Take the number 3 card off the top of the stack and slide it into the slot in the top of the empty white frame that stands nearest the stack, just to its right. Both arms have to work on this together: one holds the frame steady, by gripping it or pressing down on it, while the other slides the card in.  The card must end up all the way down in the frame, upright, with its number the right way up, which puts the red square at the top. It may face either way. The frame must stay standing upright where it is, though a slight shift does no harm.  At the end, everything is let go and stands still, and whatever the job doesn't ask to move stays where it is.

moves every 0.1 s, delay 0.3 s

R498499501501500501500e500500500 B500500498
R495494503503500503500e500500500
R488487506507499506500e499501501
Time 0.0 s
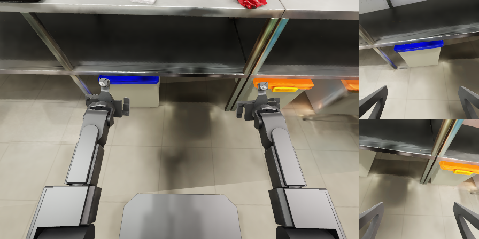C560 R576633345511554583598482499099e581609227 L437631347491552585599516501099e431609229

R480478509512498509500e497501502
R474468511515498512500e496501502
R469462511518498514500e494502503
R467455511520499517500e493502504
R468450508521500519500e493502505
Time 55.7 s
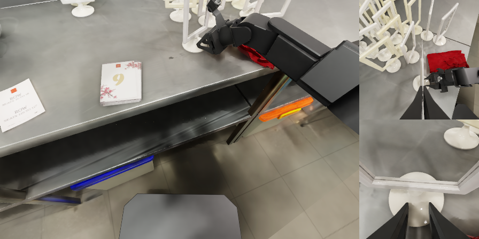C560 R516589379437559550562500579028e596554295 L506518376550569552573498432001e421492304

R504511498 L500524498e498517504
R503511497 L499520498e498516503
R504511498 L500517499
R504511497 L500516499
R504511498 L501515499
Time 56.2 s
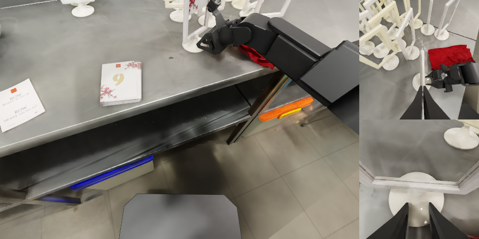C560 R516589379437559550562500579028e596554295 L506529376550570552573499432001e420498305

R504511498 L500514499
R504511498 L500514499
R504511498 L499514499
R504511498 L499516499
R503511498 L499514499
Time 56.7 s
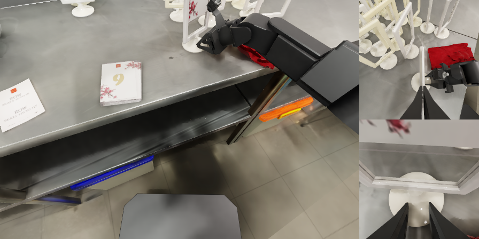C560 R516589379437559550562500579028e596554295 L507533376550569552573498432001e419501306

R504511498 L499511499
R504511498 L500508499
R504511498 L500507499
R504511498 L499506499
R504511498 L500503500
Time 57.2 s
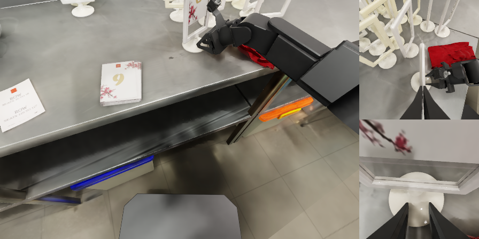C560 R516589379437559550562500579028e596554295 L507535376550569552573498432001e419502306

R504511498
R504511498
R504511498
R504511498 L500501500500499500524
R504511498 L500501500500499500525
R504511498 L501501499500501500518
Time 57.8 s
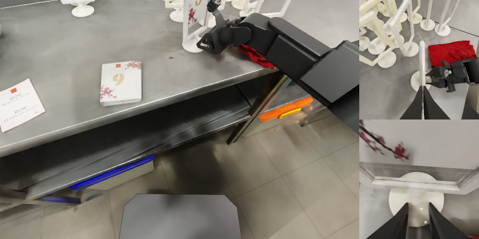C560 R516589379437559550562500579028e596554295 L506537376550570551573498432003e419503306

R503511497
R504511498
R504511497
R504511498
R502503499 L498490497
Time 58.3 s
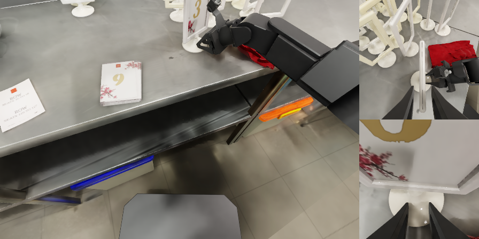C560 R516589379437559550562500579028e596554295 L506537376550570551573498432024e418502306

R501495501 L495480495
R500485500 L491473490
R501476501 L488467488
R510468493504500503500 L488468485
R517462486506499505500 L489475484
R521465486506500505500 L492482486
R522477483507500507500 L491482487
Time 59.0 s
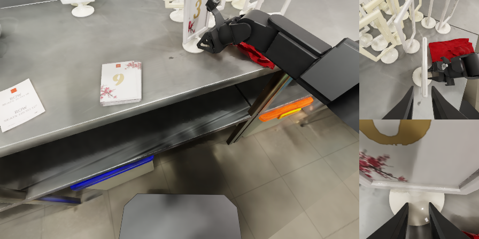C560 R516587377438563547562501578028e598553294 L501531372548571551574498433024e414500304

R518481479509499511500 L492481486
R520483478508499510500 L492480487
R516485488505500505500 L495482492
R509482491506499505500 L497484493e494499496
R506480491507499507500 L497485493e494499496
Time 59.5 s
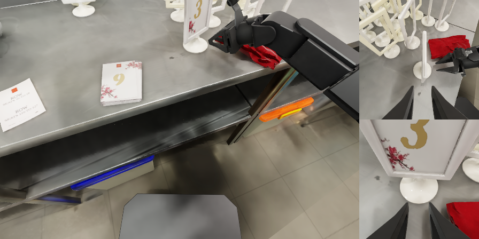C560 R528581369432550554563501578028e609555285 L496528366549571551574498432024e408499300

R511486489506499506500 L496487493
R514488492505500504500 L495491495
R510485494504500503500 L496492495
R506483494505500504500 L498493495
R506485494505500504500 L497491496
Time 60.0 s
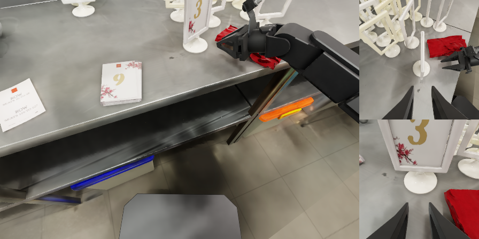C560 R532579365428541556562502578028e615556278 L494525363549571551573498432024e405498298

R508488493504500503500 L497490496
R509487495504500503500 L497490496
R506486497504500502500 L498489497
R503487499503500501500 L500489498
R501487499503499501500 L500489499
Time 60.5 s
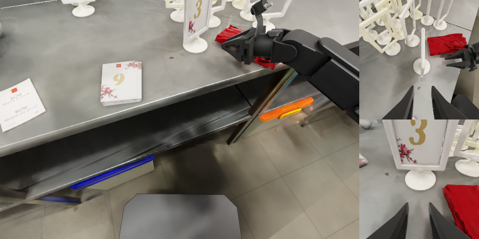C560 R534578362427536558562502578028e617557275 L493525362549571551573498432024e404498297

R501487499503499501500 L500490499
R503487500 L500489499
R503487501 L500491499
R502490501 L500495500
R500492501
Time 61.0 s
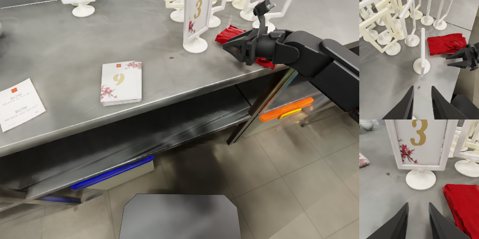C560 R534577362426535558562502578028e618557274 L493524362549570551573498432024e403498297

R500495500
R500496500
R501497501
R500498501
R500498501
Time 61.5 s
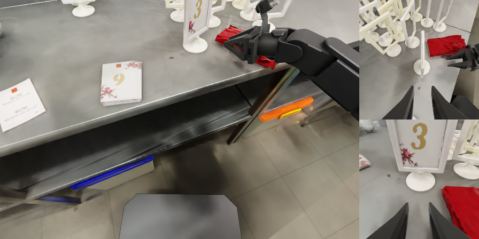C560 R535575362426534558562501579028e619557274 L493523361549570552573498432024e403497296

hold
hold
hold
hold
hold
hold
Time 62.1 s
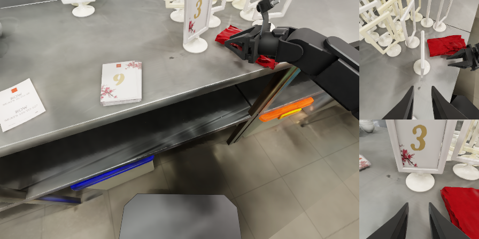C560 R535575362426534558562501578028e619556274 L493523361549570552573498432024e403497296

hold
hold
hold
hold
hold
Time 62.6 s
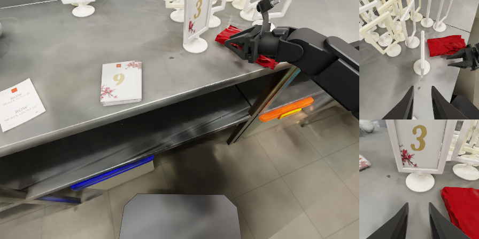C560 R535575362426534558562501578028e619556274 L493523361549570552573498432024e403497296

hold
hold
hold
hold
hold
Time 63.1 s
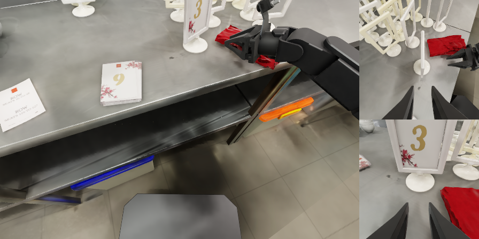C560 R535575362426534558562501578028e619556274 L493523361549570552573498432024e403497296

done
